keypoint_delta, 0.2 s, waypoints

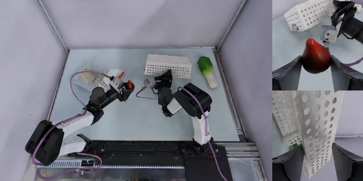R 171 818 591, 4 -5 100, -2 -100 -5, 50. L -61 766 470, 74 5 67, 67 0 -74, 49. Camera 958, -2 86 50, 100 3 0

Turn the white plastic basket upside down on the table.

R500543476511518497510499501 L500501501493500506507500491
